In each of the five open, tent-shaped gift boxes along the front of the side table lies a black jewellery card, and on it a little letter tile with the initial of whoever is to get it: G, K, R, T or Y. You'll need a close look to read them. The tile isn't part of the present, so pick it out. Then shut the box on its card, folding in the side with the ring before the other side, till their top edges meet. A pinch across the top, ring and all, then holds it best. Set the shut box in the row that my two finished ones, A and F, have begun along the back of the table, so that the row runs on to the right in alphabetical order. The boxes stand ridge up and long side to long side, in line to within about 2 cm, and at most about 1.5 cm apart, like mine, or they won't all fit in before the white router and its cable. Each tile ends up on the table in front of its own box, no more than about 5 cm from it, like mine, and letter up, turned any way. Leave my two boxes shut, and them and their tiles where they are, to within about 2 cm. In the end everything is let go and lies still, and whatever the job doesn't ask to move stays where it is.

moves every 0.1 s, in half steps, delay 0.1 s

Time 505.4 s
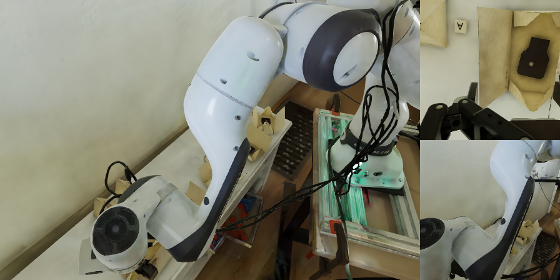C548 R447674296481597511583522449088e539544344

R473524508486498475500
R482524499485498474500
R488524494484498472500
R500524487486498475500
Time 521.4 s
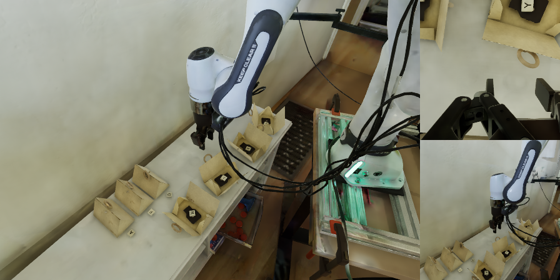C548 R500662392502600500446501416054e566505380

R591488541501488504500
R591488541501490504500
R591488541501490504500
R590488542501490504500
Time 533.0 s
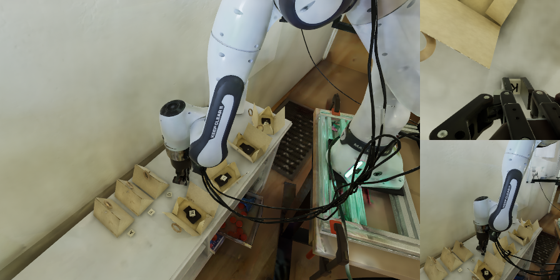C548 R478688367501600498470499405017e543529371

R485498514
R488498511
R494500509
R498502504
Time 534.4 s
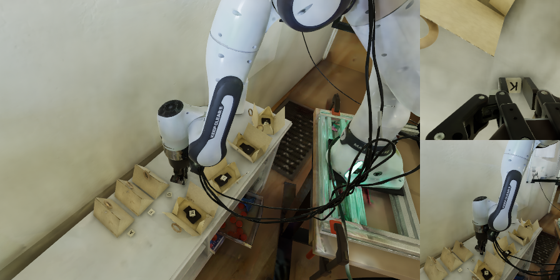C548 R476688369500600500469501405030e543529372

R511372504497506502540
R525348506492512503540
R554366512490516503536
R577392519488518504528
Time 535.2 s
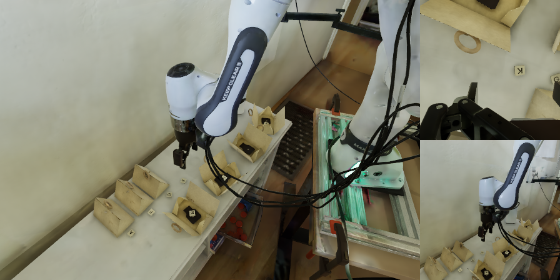C548 R485665376498600497458497409088e558511376

R598484534489516508500
R597482535490516510500
R593482537490516510500
R593480537491516512500
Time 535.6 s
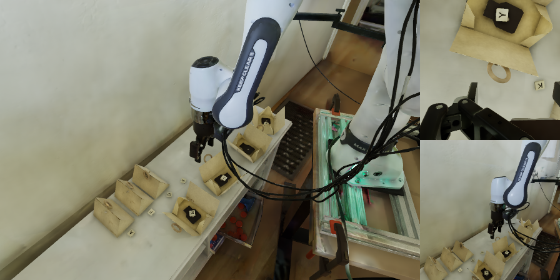C548 R498665382496600493450492414088e564507381

R593480540493516510500
R593480540493516510500
R593482543494516509500
R591482544494516509500
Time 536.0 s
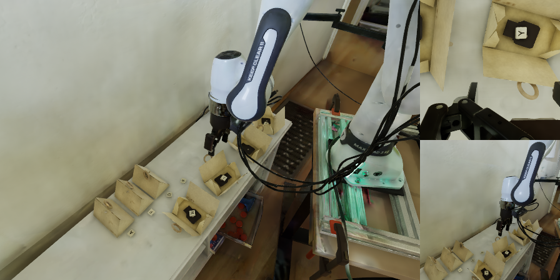C548 R510665387493599488443486419088e571504387

R592482546497516510500
R593482547497516510500
R593484547497516510500
R595484549497516510500
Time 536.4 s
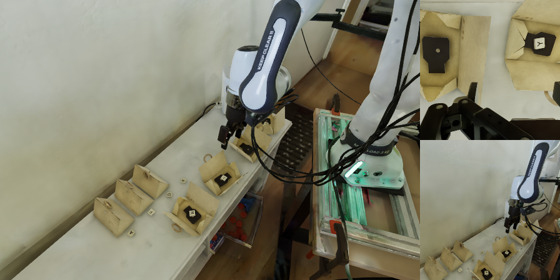C548 R522664393489598485436481425088e579502395

R593486550499516508500
R593488550499516508500
R568488537502510506500
R563490533504508505500
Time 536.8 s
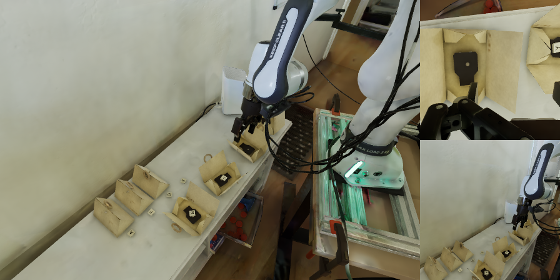C548 R534664399485597482430477432088e589501402

R557490529504504505500
R555490529504504505500
R545490523505502504500
R541492524507500502500
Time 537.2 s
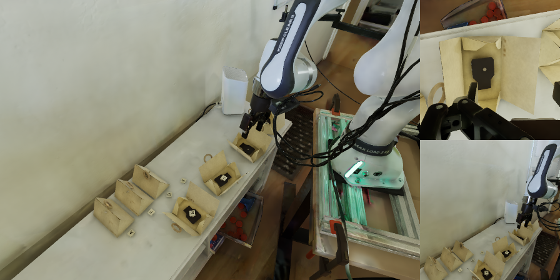C548 R541663403483597481428475435088e596501405

R536492521507498502500
R534490519507498502500
R534490519507498502500
R534490519507496502500
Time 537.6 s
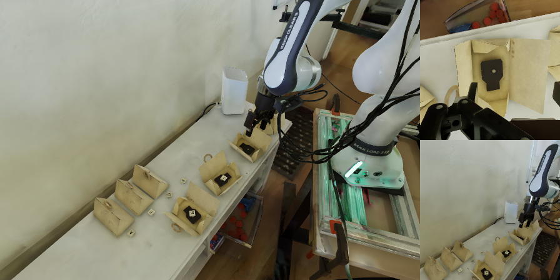C548 R545663405483597480428474436088e599501406

R534492519508496501500
R532492519508496501500
R530492517508496501500
R526490515508496501500
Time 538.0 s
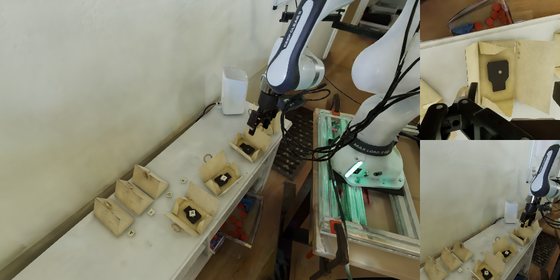C548 R548664406482596480428474436088e601500407

R521490512508496501500
R517490510508498501500
R514490509507496500500
R514492509507498500500
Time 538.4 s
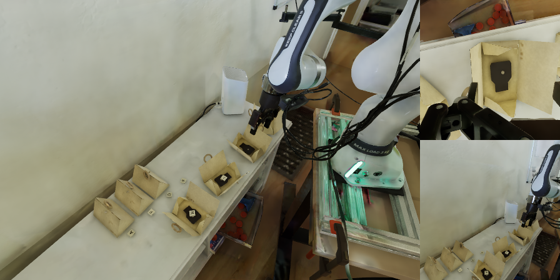C548 R549663407482596481428474436088e602500406

R514492509507498500500
R514492509506498501500
R510494507
R506496505
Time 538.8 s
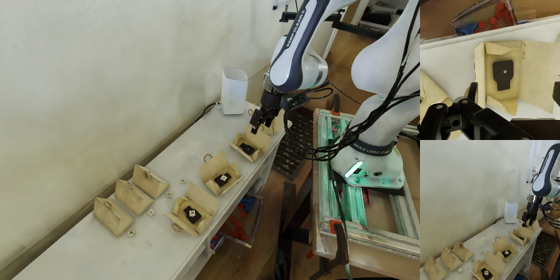C548 R550663408483597482428475435088e602499405

hold
hold
R496502498
R496502498
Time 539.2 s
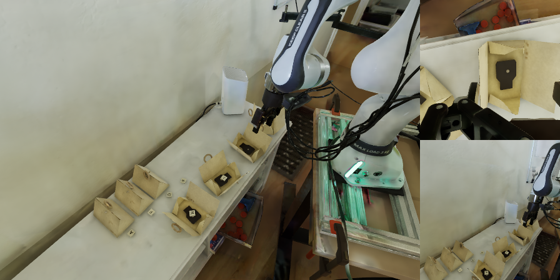C548 R551662408483597483429476434088e603499404

R496502498
R496502498
R496502498
R496502498
R496502498
R496502498
R498518494
R501534492
R503548488
R502556486
R499568488
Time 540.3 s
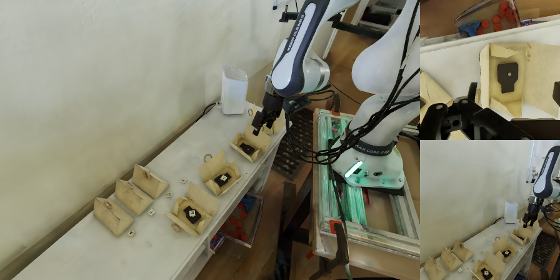C548 R552666407482597484429476434088e600502408

R495576494
R492564496
R490546497
R486526495
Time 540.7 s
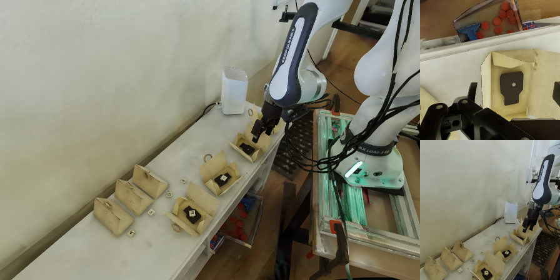C548 R551673405482597483429476434088e595509416

R486508495
R483496490
R478486484
R470486477503500498500
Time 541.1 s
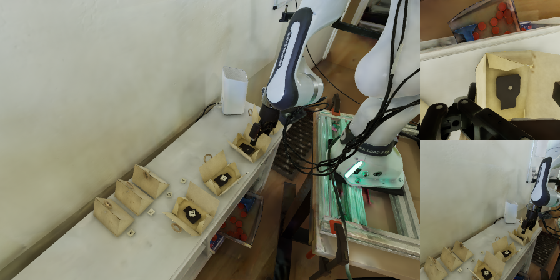C548 R549675403481597482430474434088e593512418

R468486477504502495500
R469490476505502494500
R468494477507504492500
R469500479507504492500
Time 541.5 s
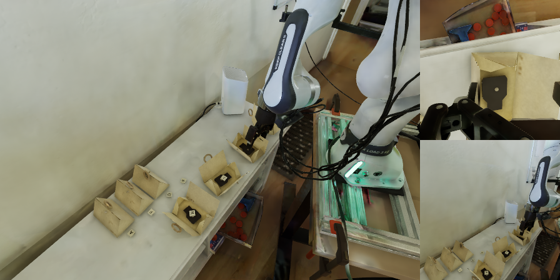C548 R545674399482597483430475433088e588511416

R471506482507504492500
R474510485508504491500
R474512485510506490500
R476514488514506485500
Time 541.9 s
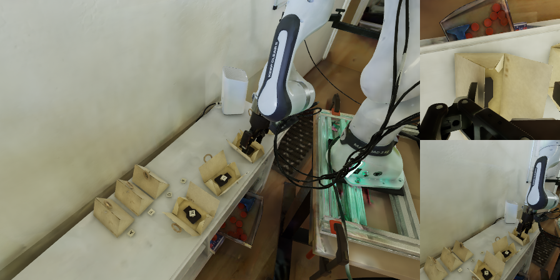C548 R540675395485598485430479432088e579511410

R477514490517506482500
R482510493518504481500
R485506496518504481500
R495502506515504484500
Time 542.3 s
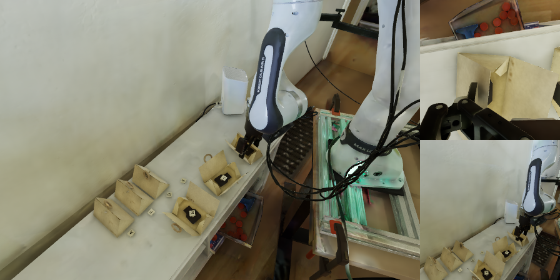C548 R538678393493600494429491431088e567512399

R502500513512506486500
R511498522507506490500
R519494526504506492500
R526486531499506496500
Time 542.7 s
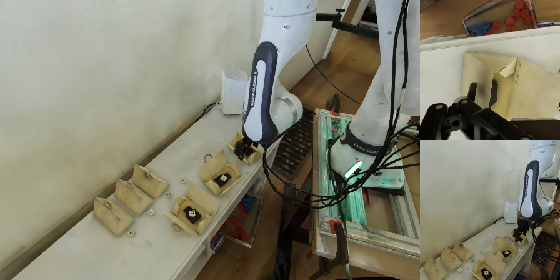C548 R539680394499600501429500430088e561512387

R533476533497506500500
R536472531496504501500
R539470531
R536472528
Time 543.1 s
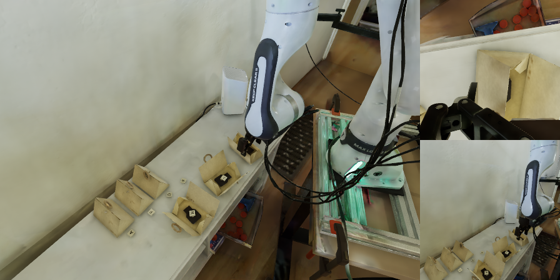C548 R542679399500600502427501432088e562511389

R534476525
R514480522
R497482520
R485484516
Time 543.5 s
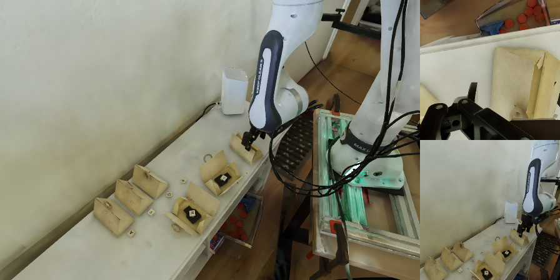C548 R546677403500600501426501432088e566509392

R484486512
R484488512e502488476
R483490510e501490474
R480490510
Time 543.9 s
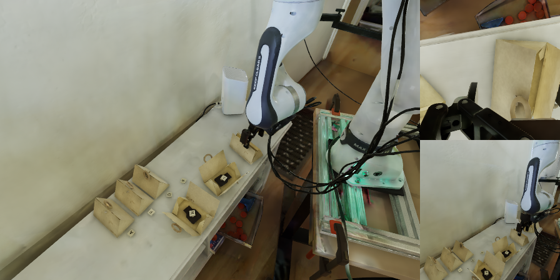C548 R545676405499600501427501432088e567509392

R475490506
R477490510
R484492509
R489492506
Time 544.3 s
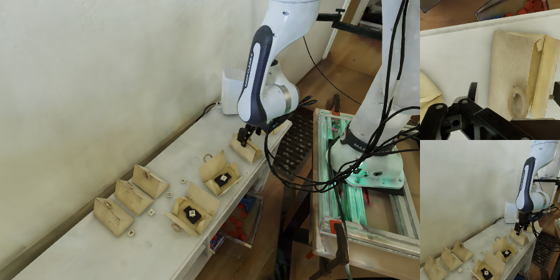C548 R542676407499600501427501431088e565509390

R494492502
R497492500
R499492498
R499492498
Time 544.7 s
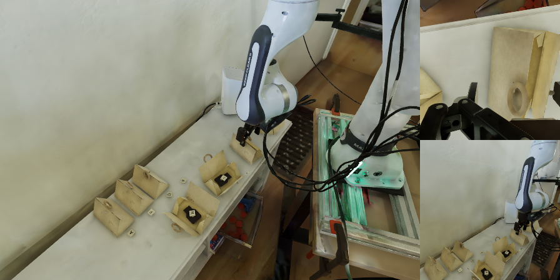C548 R541676407499600501427500431088e565509389

R497492500
R496492501
R497494500
hold
